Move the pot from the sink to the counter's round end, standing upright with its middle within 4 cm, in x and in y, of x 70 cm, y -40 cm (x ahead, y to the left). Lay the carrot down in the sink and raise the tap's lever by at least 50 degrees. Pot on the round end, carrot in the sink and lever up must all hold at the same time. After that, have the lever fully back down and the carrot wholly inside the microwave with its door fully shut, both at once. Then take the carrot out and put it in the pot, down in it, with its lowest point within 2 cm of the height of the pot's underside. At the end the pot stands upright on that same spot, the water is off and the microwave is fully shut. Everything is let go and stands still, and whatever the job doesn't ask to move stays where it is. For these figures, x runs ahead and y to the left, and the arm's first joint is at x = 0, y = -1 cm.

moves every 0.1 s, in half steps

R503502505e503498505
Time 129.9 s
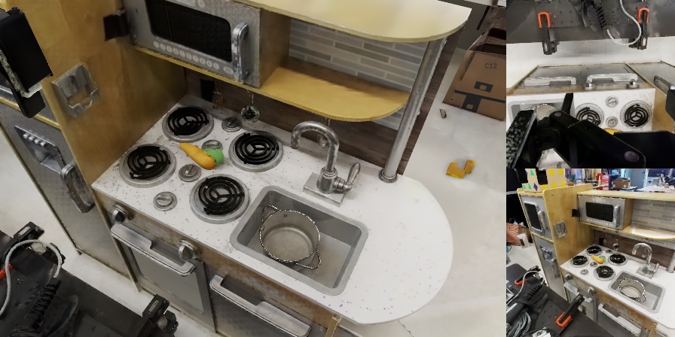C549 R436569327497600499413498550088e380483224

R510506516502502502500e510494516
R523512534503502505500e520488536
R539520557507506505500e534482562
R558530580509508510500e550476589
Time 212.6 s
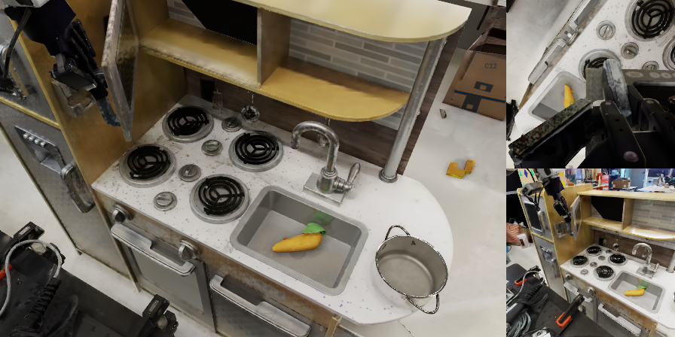C549 R435608379527596504482501598019e395485277

R436496506503512496490
R446496509503510496490
R454496511501508496490
R458496511501506496490
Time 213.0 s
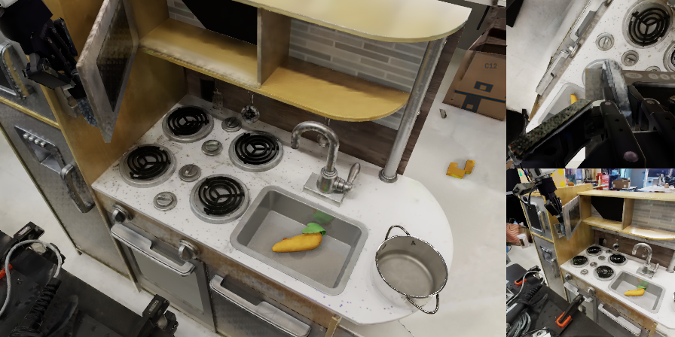C549 R428608380527596503490500600019e393485277

R462496510501506496490
R466496511
R472496510501502496490
R474496510500502498490
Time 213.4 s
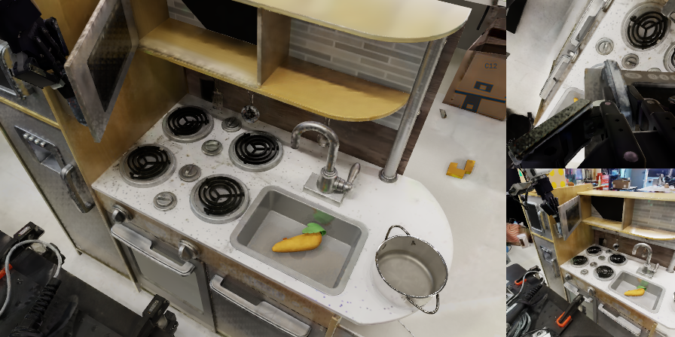C549 R424608380527596502495500600019e392485277

R472496512
R470496511498502498490
R474496512
R480496511
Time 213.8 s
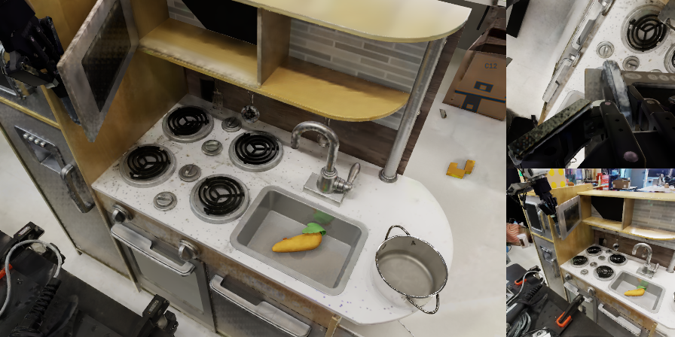C549 R422608380527596501497500600019e392485278

R486496510
R489496508
R490496509
R490496509
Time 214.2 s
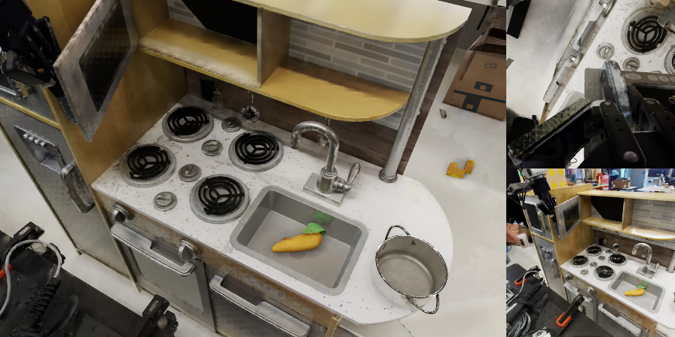C549 R421608381527596500497501600019e392485278

R495496507
R501496506
R507496507
R509496506
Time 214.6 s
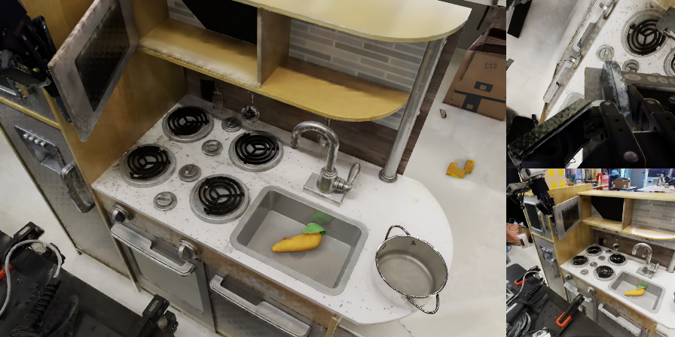C549 R419608381527596500496501600019e391485278

R509496506
R509496506
R511496506502500498519
R511496506502500498519
R511496506502500498518
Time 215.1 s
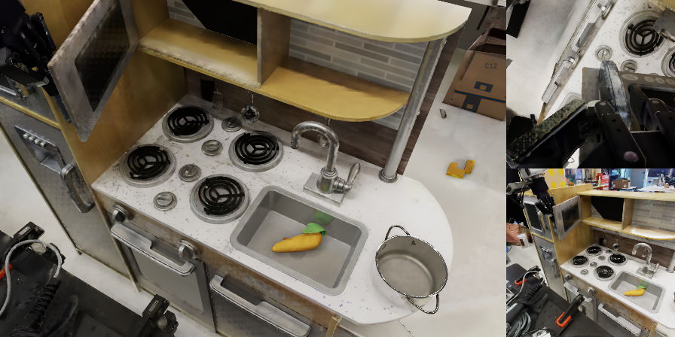C549 R419607382527596501496500600031e391485278

R512500500502500498511
R516506490
R516508488
R512508488
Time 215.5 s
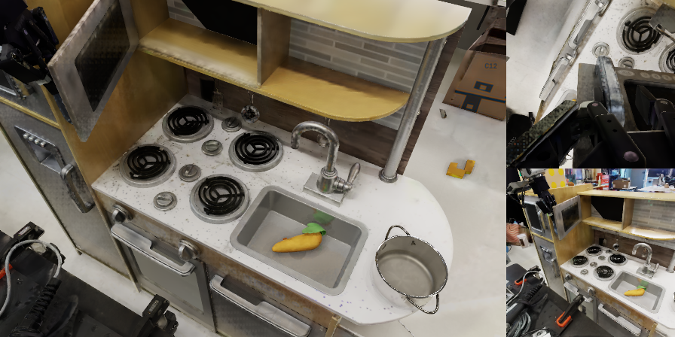C549 R420607383528596501496500600038e391485279

R506506489
R499504492
R497500493
R499496496
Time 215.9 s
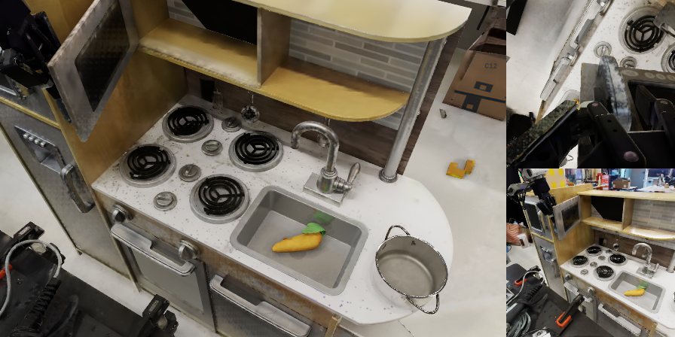C549 R421608382528596501496500600038e391485279

R498496498
R490472498
R482448499
R472420495
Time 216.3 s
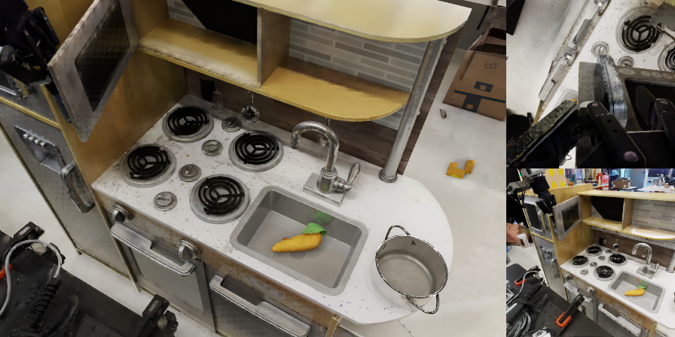C549 R420605382528596503495499600038e391485277

R467400491
R489382470496500497500
R510372451
R541402438497500495500
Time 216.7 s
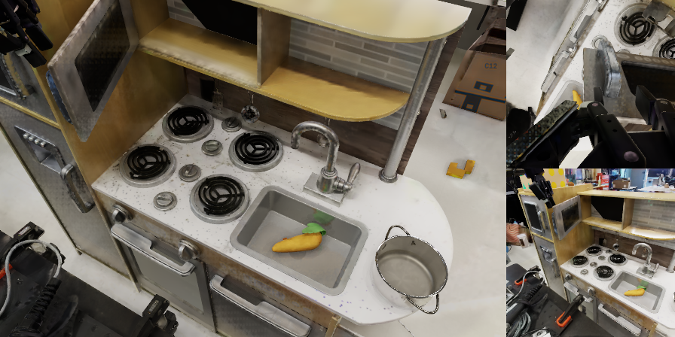C549 R420589380529596503494498600038e394482268

R560434433
R572468429
R556490440
R561504451494496499500
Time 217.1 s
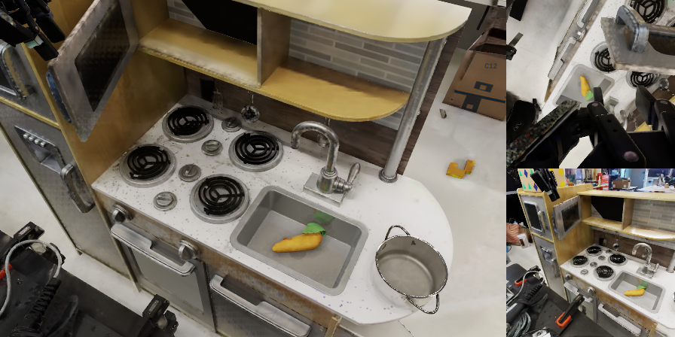C549 R430583372530595503495498600038e398480258

R565510462496494499500
R576514468496494499500
R562512478
R565518488500494500500
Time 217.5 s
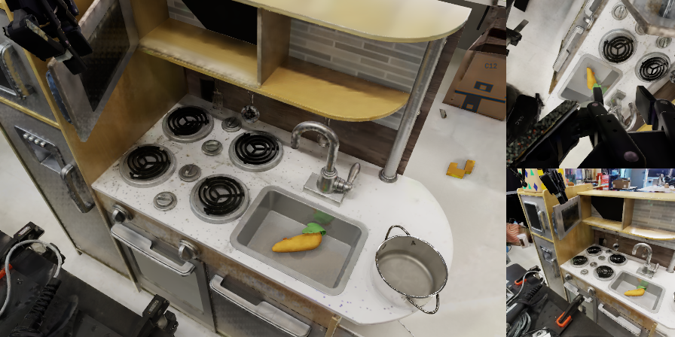C549 R440585367531595502494500600038e400480256

R569522497500494500500
R581530501500494498500
R566528503
R569534509496496497500
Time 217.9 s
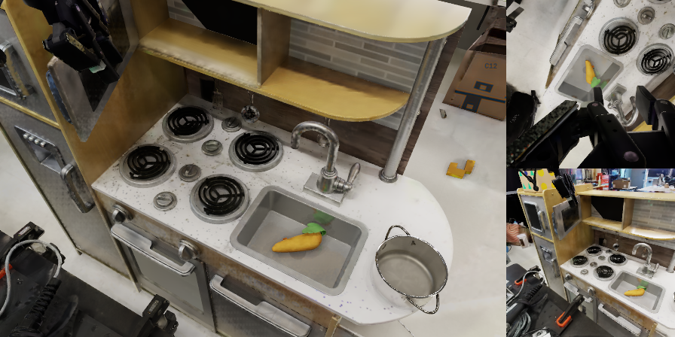C549 R451588366531595504493498600038e401480258

R572540516496494497500
R584546520496494497500
R570536520
R571542522
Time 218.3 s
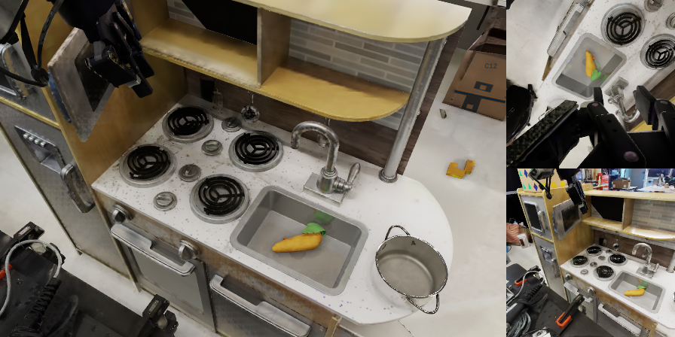C549 R461594366533594504490499600038e401481263

R569546525498498500500
R577556527
R563546523
R565554523496498497500
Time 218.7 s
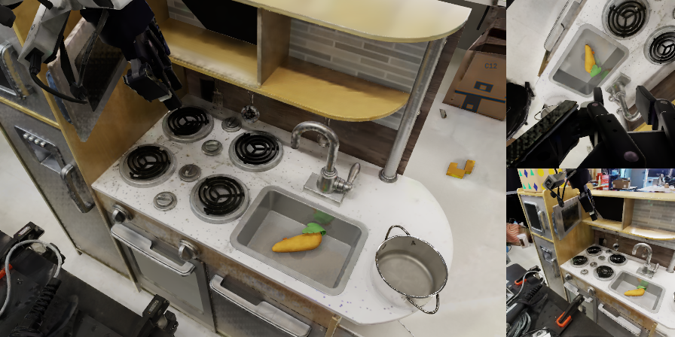C549 R470600367533594505490499599038e402483271

R563560523
R569570521
R558558520
R558564518498498498500
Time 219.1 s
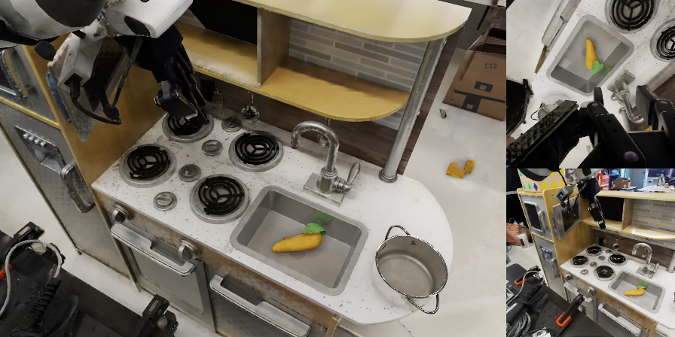C549 R478609367534594504489499599038e403487280

R554570519
R556580517498496500500
R546566518
R548570518498496500500
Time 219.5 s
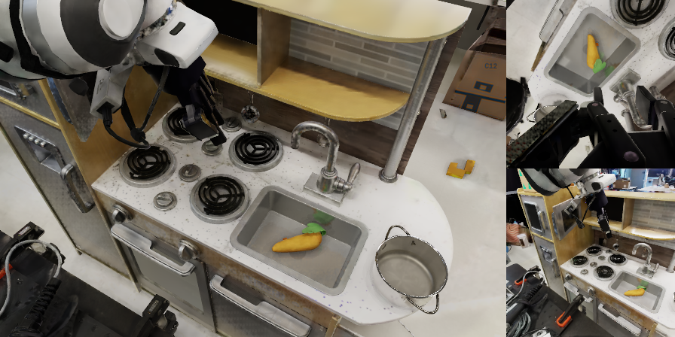C549 R485618366535593505488500599038e405491288

R547576520
R552584519500496498500
R544570517
R546576516
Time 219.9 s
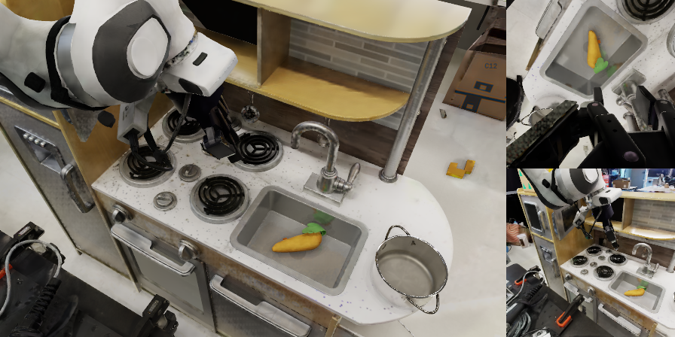C549 R490628366536593505486500599038e408497295

R548578518
R552586517500496500500
R544572517
R546578516
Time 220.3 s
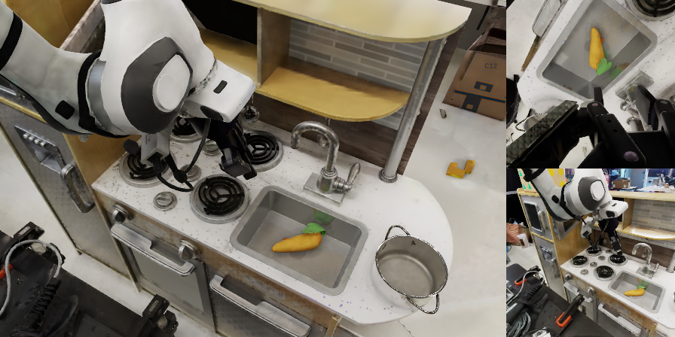C549 R496638366537593506485500599038e413504301

R548582518
R554588519500498498500
R546574518
R546580518
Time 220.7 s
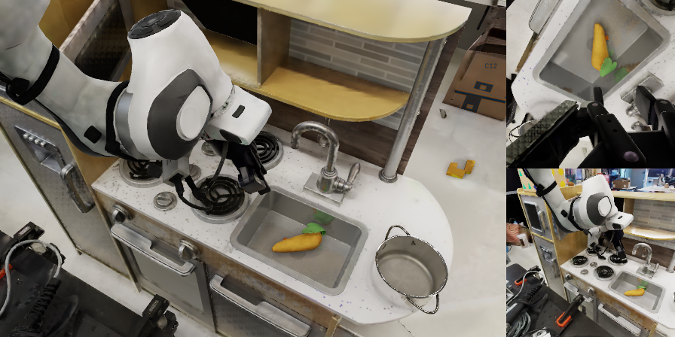C549 R502648365538592506485500599038e418511306

R548584518500496500500
R552592519
R546576516
R548580518502496500500
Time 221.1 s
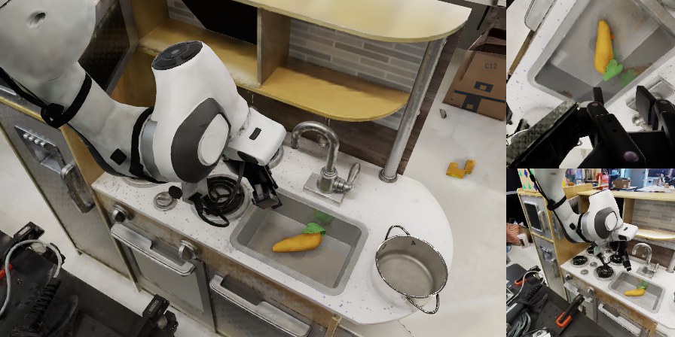C549 R508658365538592506483501599038e423520310

R547586520
R549594522502496498500
R539580521
R541586523500498498508
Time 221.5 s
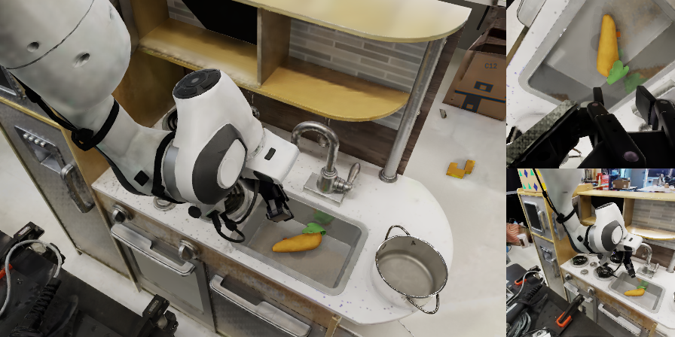C549 R514668365539592507482500598039e429529312

R539586525500498498508
R538582527502498500506
R532570526
R529564523502498500506
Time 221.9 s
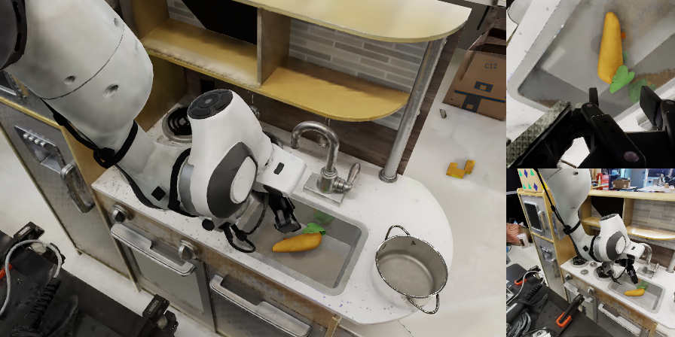C549 R518677366540592506482501598047e432539314

R527556523502498500506
R520550524
R517546523
R515542519
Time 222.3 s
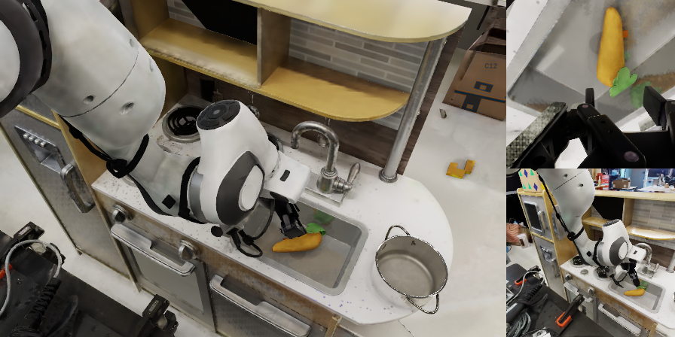C549 R521682367540591507481501598052e434544314

R512536516
R510534516
R510534516
R508534515502498502500
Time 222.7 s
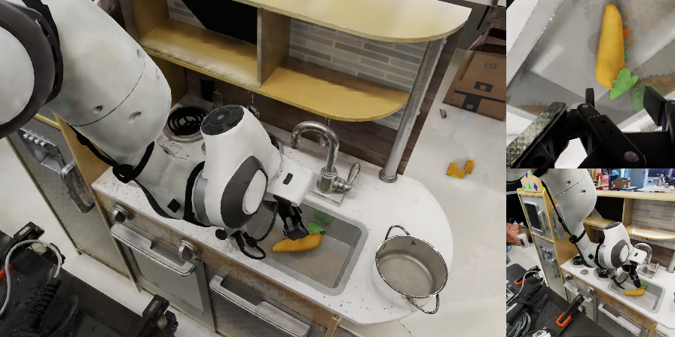C549 R522685368541591507481500598052e435548314

R506532513
R504528511
R502522511
R502518511
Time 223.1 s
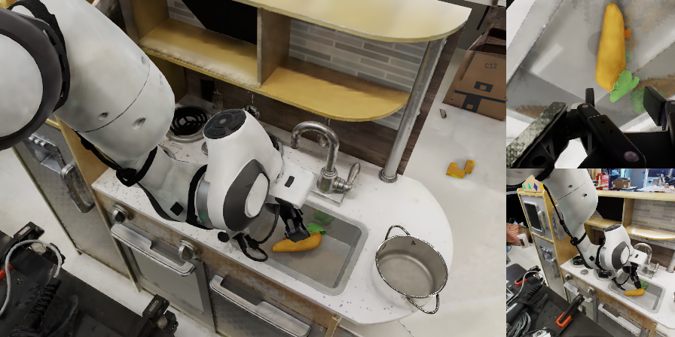C549 R523686368540591508480500598052e436550314

R500516510
R501516508
R499512504
R500508502
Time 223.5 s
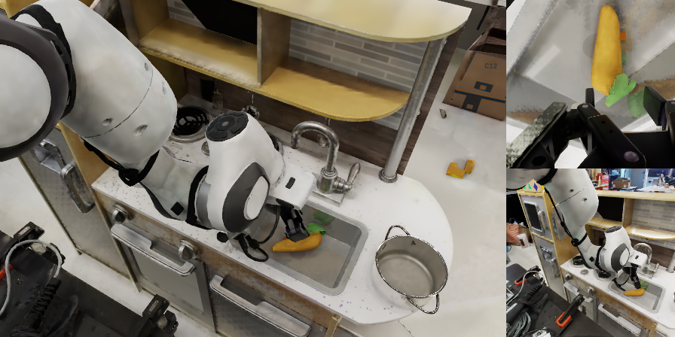C549 R523688370540591509480499598052e436551314

hold
hold
hold
R498498498
R499498496
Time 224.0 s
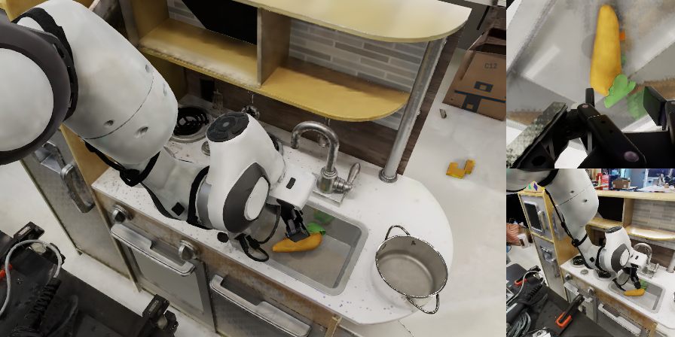C549 R523689370540591509480499598052e436552314

R499498496
R498496498
R498496498
R498496498
R498496500
R498496500
R498496500
R498496500
R498496500
hold
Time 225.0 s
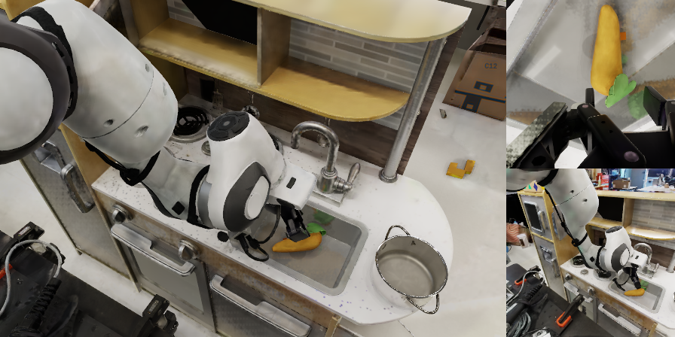C549 R523689370540591508480500598052e436552314

hold
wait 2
R496500497
R499528494
R501554492498498500500
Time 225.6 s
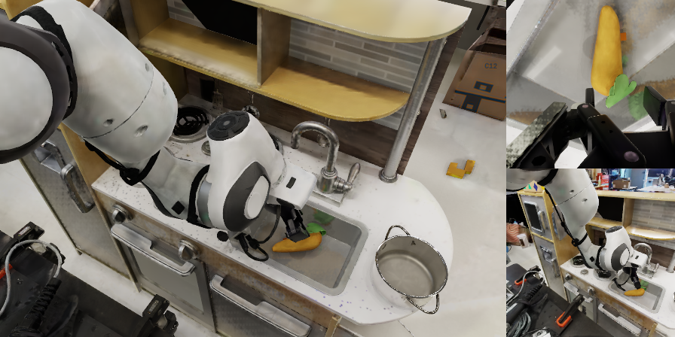C549 R523689369539592508480500598052e436553314

R507576493
R514590498
R521588506
R526582512505498497500
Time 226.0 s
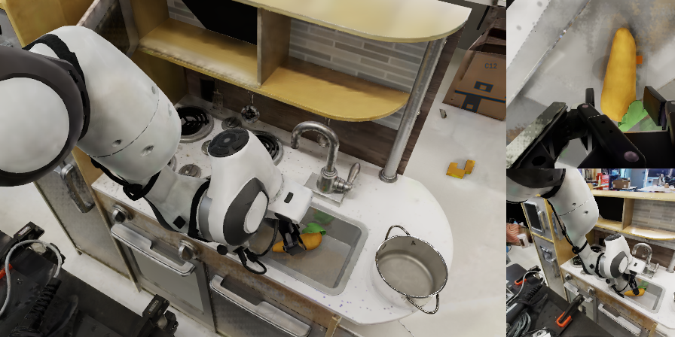C549 R522699367538592506480502598052e437559314

R526564516505498497500
R525550518505498497500
R521534518505498497500
R516524515
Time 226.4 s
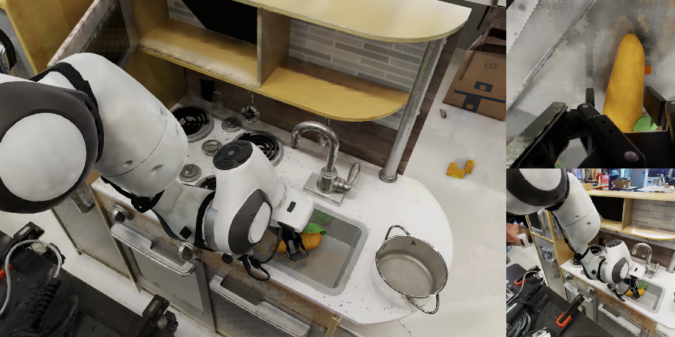C549 R524704367539592507479501598052e438566313

R512518514504498499460
R510516512504498499460
R511514510502498498460
R511516508502500498461
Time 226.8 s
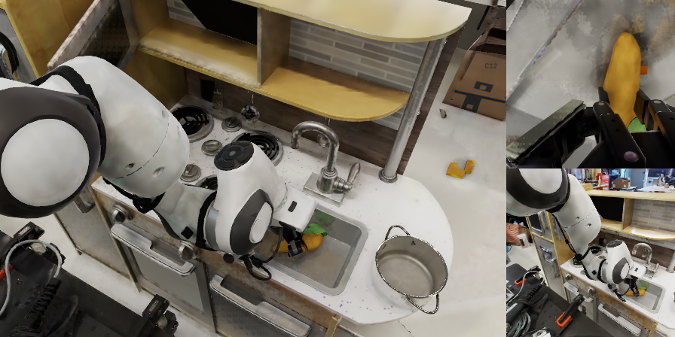C549 R525704368539592508479501598029e439567313

R507516505502500498471
R505514505502500498471
R502510502500500498471
R500508500
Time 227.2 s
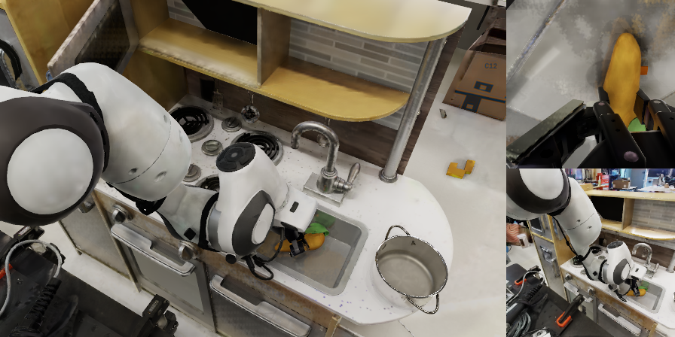C549 R526705369540591509479500598029e439569312

R498508498
R497508495
R497508495
R497490495
R497470495
R497438495
R497406493
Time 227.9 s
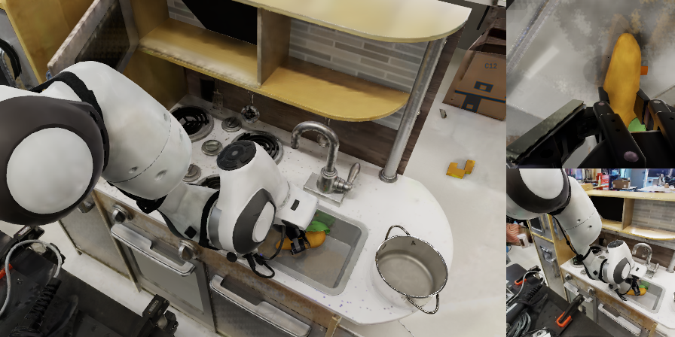C549 R526703370540591509479499598029e439567312

R493378491
R488362486
R481392481
R473428477
